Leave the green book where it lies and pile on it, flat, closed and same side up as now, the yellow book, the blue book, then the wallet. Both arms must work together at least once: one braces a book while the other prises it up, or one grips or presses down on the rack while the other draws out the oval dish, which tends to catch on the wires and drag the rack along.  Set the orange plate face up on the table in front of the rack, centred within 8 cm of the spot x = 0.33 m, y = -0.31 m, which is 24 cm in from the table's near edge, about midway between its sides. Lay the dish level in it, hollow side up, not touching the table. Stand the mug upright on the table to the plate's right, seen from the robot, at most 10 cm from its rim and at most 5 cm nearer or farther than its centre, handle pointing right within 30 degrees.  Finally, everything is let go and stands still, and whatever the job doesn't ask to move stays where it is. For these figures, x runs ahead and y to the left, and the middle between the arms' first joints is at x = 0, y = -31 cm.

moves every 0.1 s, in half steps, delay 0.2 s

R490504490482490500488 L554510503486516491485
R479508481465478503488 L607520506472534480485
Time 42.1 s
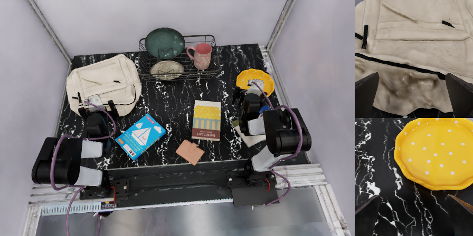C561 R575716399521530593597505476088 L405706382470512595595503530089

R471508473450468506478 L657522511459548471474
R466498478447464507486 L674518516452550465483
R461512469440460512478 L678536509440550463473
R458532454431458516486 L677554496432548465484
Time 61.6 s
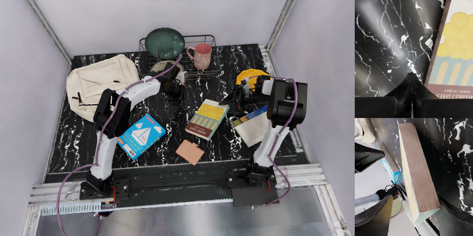C561 R547720384417553520548584475054 L502722389553584515582455466000

R502540413498510473483 L518524494
R495558409496514473473 L518530494
R494560421496518473483 L516532493
R494562431500520469473 L511534496
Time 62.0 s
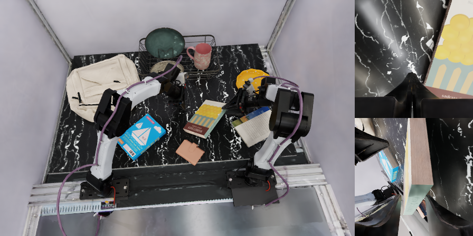C561 R547715377420554525550584479030 L503724389553584515582454467000

R493564437503522468483 L510532500
R503558458500518469492 L510524502
R514554481498516473500 L510514502
R523550499495512474500 L510508500
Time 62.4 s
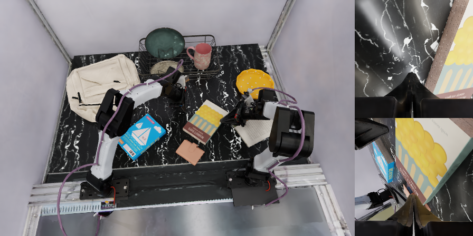C561 R542718364424556533551583478000 L503729388552584514583454467000

R522554494491510476500 L510504500
R521554486488508477500 L508504500
R520554484486508477500 L509506498
R520550484488508479500 L507504497
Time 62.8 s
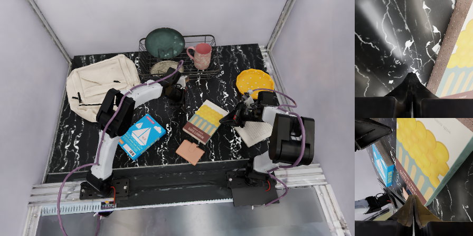C561 R542717366425556536552583480000 L504729388553584515582454467000

R517542489490506481500 L505504497
R515530495493504484500
R512520501497504487500
R510510502500502492500
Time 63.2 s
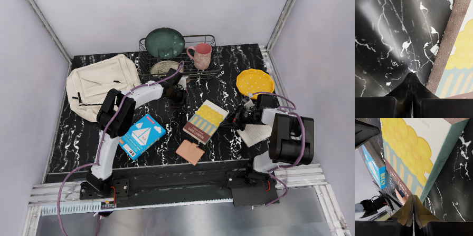C561 R543722364429561535555579474000 L505729388553583515582454466000

R506504501
hold
hold
hold
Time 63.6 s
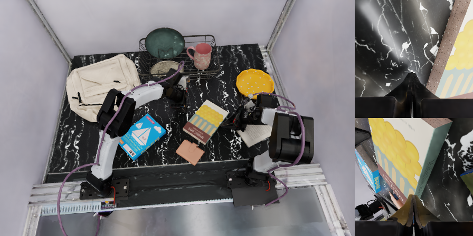C561 R545724364432565535559576472000 L505729388553583516582454466000

hold
R500496490500512500500 L511498506507510495500
R503496478498526498500 L525496509516520493500
R504494470498540500500 L534494513523530488500
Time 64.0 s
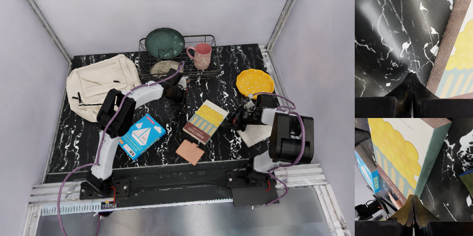C561 R545724363432565535559576473000 L505730388553583516582454466000

R507490477498548500500 L544488513528538485500
R507490495500538502500 L541482511523532486500
R507494508497526504500 L533480509517524489500
R505496513495516503500 L523480507510516492500
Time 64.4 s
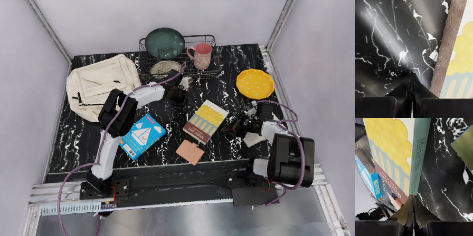C561 R545724357440566546555575464000 L507731389557581517577455454000

R504500511495510503500 L519482506508512493500
R502498509498508502500 L517482506506510493500
R502498509498506502500 L517482506506510493500
R500498508 L516482503506508493500
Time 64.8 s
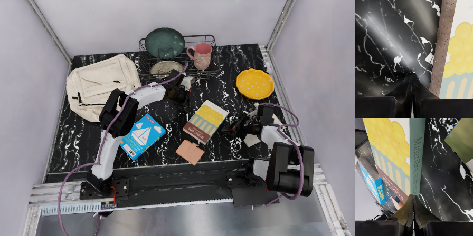C561 R545724357442566547553575461000 L508731389558580516575456451000

R501498506 L512484502503506495500
R499498504 L508488500
L504488503
L500494500
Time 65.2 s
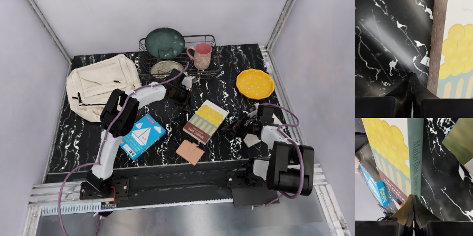C561 R545724358443566548552575459000 L510730390560578516572455447000

hold
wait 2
R497512504 L501502496
R494528507 L506506493
R490538510 L508510491500500500500
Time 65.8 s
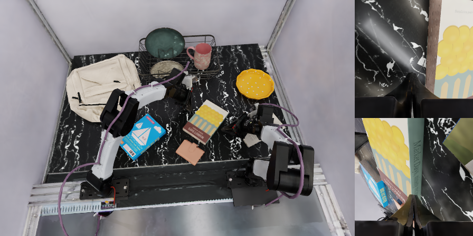C561 R545724358443566548552575459000 L511729390561578515571455447000

R488544508 L511512488500502500500
R487528512 L509514486
R486512519506504499500 L507514485
R490502518506504499500 L508516483497502504500
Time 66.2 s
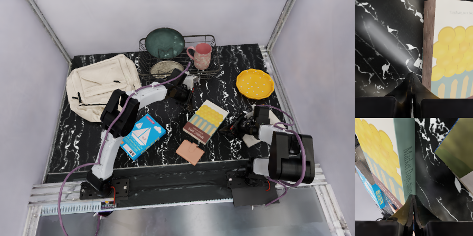C561 R543729359442567546552574458000 L513729389562577515570455445000

R494502511 L508516481
R500506502 L508516479
R500508498 L511516478497502504500
R501508494 L508516479
